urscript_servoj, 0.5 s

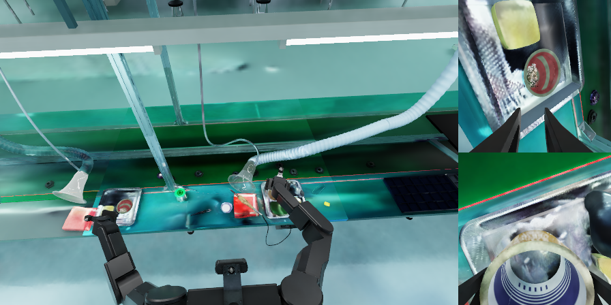R joints -57 31 63 -66 -65 -50 65, 595 -299 71, 32 -12 -94, -35 -94 1, 88. L joints 25 -39 18 68 62 44 -58, 475 615 98, 64 11 -76, 76 -25 60, 23. Camera -55 2 1228, 63 -2 -77, -6 -100 -2
servoj([-0.9962, 0.5343, 1.0967, -1.1522, -1.1295, -0.8660, 1.1306]) # right
rq_move(31) # right
servoj([0.4352, -0.6801, 0.3182, 1.1860, 1.0787, 0.7609, -1.0098]) # left
rq_move(196) # left

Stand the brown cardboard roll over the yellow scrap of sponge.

servoj([-1.0005, 0.5432, 1.0985, -1.1811, -1.1240, -0.8770, 1.1379]) # right
rq_move(62) # right
rq_move(194) # left
